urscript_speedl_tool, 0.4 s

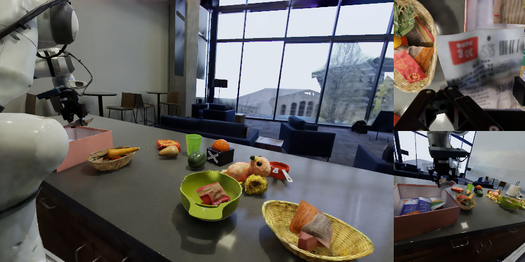R -558 212 893, 25 97 -6, -91 25 32, 67. Camera 382, 1 23 97, 100 -4 0

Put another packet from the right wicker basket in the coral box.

speedl(in_tool([-0.006, 0.054, 0.085, 0.01, 0.01, -0.01]), a=5)
rq_move(63)
